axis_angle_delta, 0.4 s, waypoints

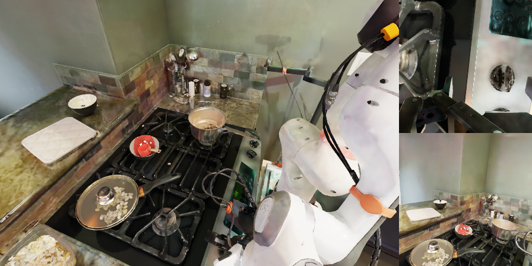R 173 233 63, 39 -37 -84, -92 -12 -38, 88. Camera 156 477 699, 28 -70 -66, -93 -37 0

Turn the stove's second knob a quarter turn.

position: -0.2 -0.4 -0.1; rotation: -0.29 0.96 -0.05 1.3
